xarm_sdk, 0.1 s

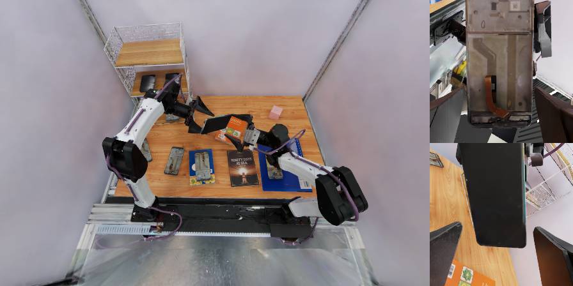R 317 -42 281, 26 96 12, 63 -27 73, 84. L 307 53 313, -10 -93 -36, 40 -37 84, 76. Camera -114 11 864, 51 2 -86, 2 -100 -1
right.set_servo_cartesian([316.9, -41.5, 280.5, 80.4, -42.6, 171.2])
right.set_gripper_position(846)
left.set_servo_cartesian([306.7, 53.0, 312.5, 112.9, 24.0, 3.5])
left.set_gripper_position(766)

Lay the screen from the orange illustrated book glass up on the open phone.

right.set_servo_cartesian([315.8, -41.5, 282.1, 80.3, -42.4, 171.5])
right.set_gripper_position(850)
left.set_servo_cartesian([309.5, 52.7, 307.7, 113.7, 24.7, 4.1])
left.set_gripper_position(623)
